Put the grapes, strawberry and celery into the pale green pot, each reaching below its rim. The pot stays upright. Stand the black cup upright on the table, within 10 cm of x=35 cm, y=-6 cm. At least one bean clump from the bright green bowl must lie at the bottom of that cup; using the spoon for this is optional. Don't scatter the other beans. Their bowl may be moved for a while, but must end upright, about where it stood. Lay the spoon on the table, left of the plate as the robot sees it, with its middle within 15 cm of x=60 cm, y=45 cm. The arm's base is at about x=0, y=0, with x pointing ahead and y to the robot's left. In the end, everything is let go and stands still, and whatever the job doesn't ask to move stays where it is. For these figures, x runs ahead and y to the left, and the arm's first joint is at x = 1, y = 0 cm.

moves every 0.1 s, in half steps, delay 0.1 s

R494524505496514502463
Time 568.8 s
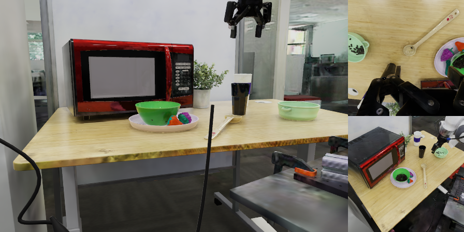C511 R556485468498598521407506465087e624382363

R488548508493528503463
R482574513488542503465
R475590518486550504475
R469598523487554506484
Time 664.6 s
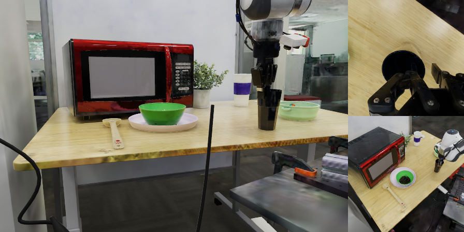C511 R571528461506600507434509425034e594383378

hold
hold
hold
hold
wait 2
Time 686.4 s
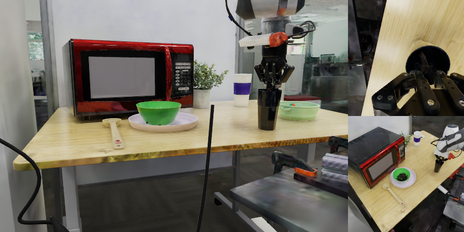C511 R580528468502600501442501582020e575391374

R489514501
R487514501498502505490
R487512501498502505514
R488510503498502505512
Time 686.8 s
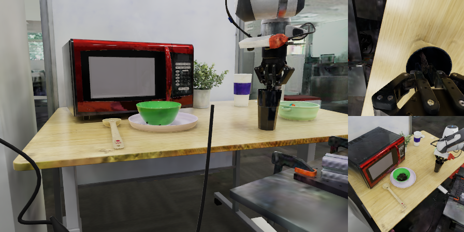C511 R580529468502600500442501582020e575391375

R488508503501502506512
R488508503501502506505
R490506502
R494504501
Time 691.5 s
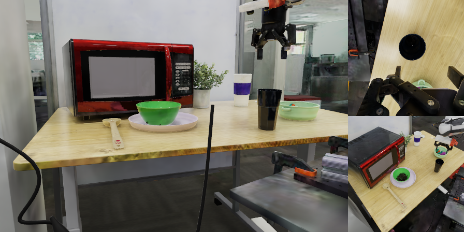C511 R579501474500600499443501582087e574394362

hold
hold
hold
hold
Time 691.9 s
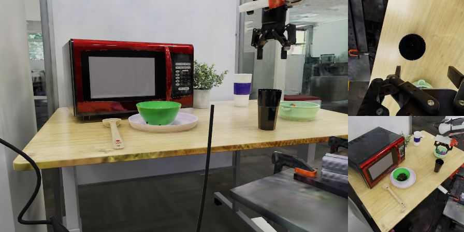C511 R579501474500600499443501582087e574394362

hold
hold
hold
hold
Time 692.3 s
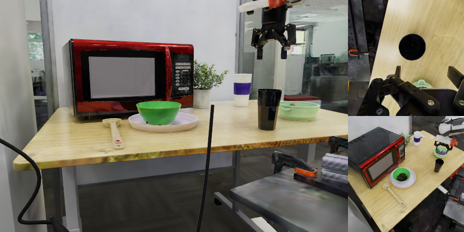C511 R579501474500600499443501582087e574394362

done
